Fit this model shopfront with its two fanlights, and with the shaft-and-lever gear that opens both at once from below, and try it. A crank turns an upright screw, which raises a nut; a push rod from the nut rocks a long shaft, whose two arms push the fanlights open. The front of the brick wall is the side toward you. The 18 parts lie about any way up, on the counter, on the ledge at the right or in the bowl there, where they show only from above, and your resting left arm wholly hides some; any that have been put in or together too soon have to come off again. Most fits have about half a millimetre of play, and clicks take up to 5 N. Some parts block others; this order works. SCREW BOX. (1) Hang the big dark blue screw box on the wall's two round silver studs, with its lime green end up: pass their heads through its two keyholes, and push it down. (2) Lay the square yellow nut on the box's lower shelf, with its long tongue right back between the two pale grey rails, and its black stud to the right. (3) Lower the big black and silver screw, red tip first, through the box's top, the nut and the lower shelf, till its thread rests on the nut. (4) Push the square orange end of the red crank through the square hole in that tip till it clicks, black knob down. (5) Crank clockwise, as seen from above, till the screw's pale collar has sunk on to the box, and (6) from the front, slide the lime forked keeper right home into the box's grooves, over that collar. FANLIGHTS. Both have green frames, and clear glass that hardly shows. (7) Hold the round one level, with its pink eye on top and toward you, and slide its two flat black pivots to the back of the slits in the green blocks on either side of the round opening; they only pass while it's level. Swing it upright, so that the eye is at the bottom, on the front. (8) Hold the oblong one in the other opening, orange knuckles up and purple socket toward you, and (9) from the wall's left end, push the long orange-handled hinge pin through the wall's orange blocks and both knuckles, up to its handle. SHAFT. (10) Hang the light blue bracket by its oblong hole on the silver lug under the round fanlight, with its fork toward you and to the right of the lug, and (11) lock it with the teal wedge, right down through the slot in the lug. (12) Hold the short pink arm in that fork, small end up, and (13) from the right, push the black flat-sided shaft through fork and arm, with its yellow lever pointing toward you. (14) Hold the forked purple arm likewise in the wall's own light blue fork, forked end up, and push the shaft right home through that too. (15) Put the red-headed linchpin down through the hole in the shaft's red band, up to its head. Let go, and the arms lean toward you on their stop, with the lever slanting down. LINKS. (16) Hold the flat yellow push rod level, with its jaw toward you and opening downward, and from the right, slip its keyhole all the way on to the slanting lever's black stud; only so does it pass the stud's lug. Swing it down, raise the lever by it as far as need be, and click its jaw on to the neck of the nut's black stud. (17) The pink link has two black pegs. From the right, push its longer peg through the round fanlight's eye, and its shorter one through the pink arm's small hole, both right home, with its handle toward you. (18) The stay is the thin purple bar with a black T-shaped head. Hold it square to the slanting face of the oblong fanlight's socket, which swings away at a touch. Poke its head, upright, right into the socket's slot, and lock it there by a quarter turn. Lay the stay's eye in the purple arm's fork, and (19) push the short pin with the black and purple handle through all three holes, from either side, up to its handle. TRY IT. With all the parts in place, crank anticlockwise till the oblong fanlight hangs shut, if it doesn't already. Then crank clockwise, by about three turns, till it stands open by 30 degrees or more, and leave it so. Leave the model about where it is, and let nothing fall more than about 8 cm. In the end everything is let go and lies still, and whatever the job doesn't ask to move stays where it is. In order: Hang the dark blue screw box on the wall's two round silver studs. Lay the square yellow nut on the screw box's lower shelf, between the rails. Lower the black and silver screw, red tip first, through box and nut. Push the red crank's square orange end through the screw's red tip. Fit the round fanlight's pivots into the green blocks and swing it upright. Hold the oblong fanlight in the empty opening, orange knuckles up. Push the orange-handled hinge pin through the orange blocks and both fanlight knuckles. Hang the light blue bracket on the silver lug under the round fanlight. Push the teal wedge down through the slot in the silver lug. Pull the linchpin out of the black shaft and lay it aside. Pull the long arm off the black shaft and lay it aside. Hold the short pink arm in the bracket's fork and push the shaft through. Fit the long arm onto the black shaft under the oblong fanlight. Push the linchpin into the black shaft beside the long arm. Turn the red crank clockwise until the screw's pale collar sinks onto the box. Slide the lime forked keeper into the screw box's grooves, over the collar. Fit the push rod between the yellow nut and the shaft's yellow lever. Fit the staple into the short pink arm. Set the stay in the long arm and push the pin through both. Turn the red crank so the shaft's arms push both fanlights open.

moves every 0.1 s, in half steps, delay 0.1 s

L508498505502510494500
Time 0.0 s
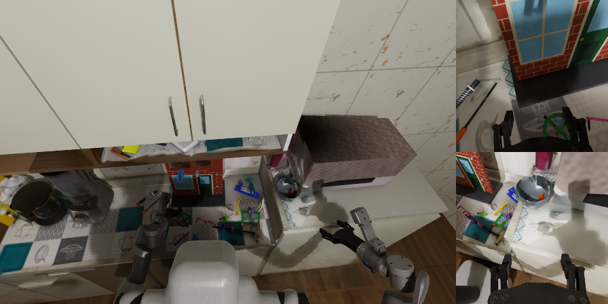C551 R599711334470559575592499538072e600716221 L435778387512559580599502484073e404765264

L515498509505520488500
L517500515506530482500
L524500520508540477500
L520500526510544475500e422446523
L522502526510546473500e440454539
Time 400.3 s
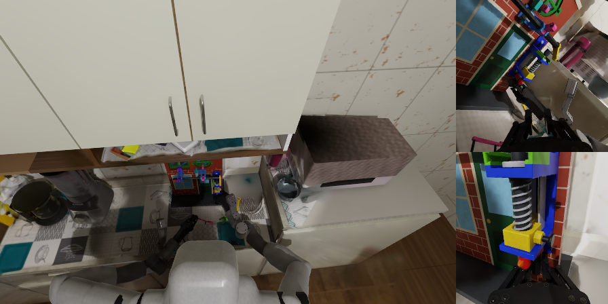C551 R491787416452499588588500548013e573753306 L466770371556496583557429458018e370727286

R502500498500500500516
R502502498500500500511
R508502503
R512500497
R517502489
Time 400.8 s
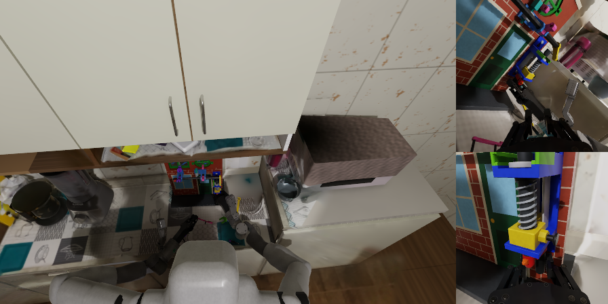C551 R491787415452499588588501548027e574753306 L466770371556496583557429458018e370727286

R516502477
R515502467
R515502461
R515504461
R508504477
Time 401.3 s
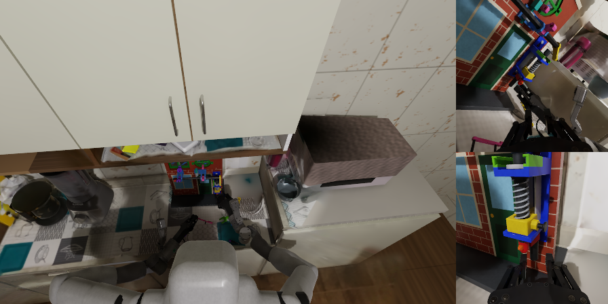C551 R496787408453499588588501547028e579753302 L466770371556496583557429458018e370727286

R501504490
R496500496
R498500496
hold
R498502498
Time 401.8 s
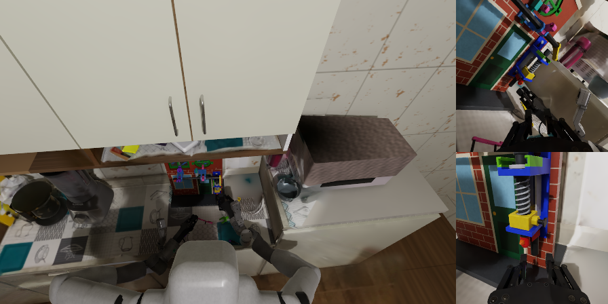C551 R496787407452499588588500548028e582752300 L466770371556496583557429458018e370727286

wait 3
R510500481
R521500460
R513496465509500485509
R496488478516500471509
R485480487519500465505
R487476491521500464500
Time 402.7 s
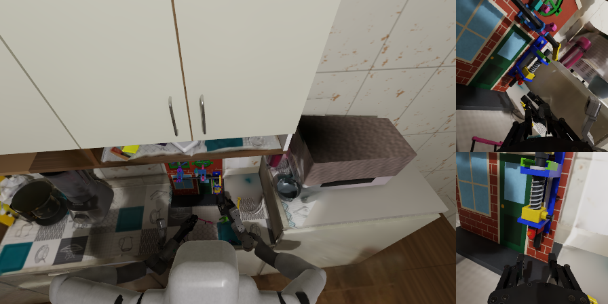C551 R497786400453499588586480546036e586750298 L466770371556496583557429458018e370727286

R485474493526498458500
R485474493528498454500
R485472493528498454500
R483472493526498454500
R483470493526498454500
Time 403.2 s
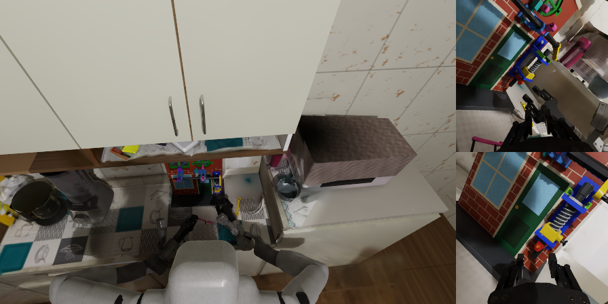C551 R494780398451498587570440538036e588747302 L466770371556496583557429458018e370727286

R485470493528498454500
R484472495528498452500
R484474497528498452500
R484474497526498454500
R484476497526498452500
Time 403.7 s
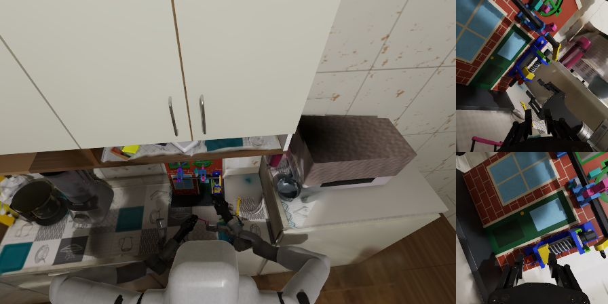C551 R489774396449499586530406517036e590740308 L466770371556496583557429458018e370727286

R484474497526496452500
R486476497526494452500
R486478499526494452500
R486478501526494452500
R484478501526494452500
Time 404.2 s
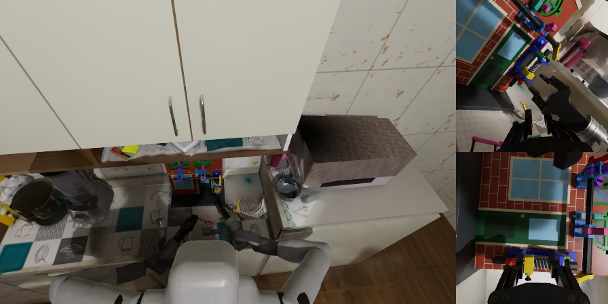C551 R486770395446503584485401494036e590731316 L466770371556496583557429458018e370727286

R484478501526492452500e491450537
R484482501526490452500e489444537
R488484503524490454500
R486484503524488452500
R486484503526488452500
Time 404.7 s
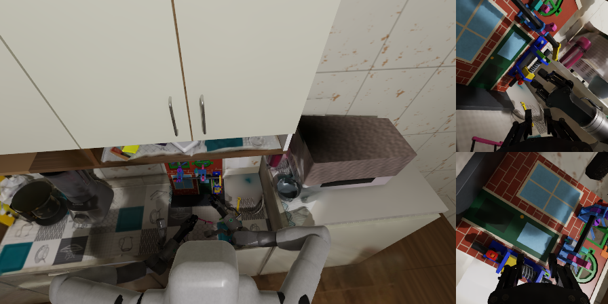C551 R483767395442510581446421470036e586716325 L466770371556496583557429458018e370727286

R486486503524486452500
R488490503524484450500
R490492503524482450500e485442515
R490496503522482452500e491454507
R498500504520482456500
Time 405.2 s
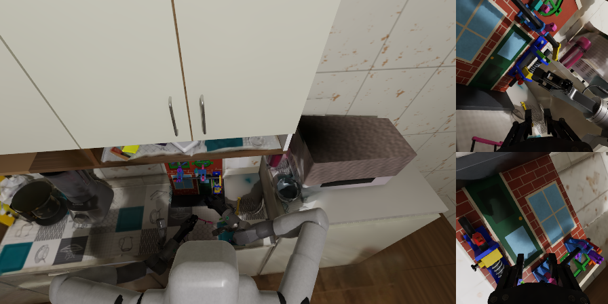C551 R480766395437521575424461448036e581699332 L466770371556496583557429458018e370727286

R494502501520478454500
R498506502518476453500
R498506502518474453500e506472495
R502508502516472455500e517484489
R508510505513474459500
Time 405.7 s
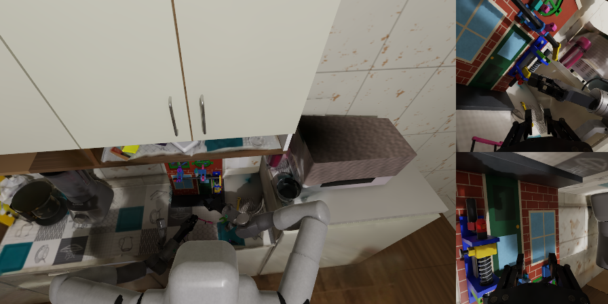C551 R479770393433537564431499428036e578689333 L466770371556496583557429458018e370727286

R510512501513468459500
R512516499512466459500e502476494
R518520500509464461500e511486493
R520518498505464464500
R528520496505462464500
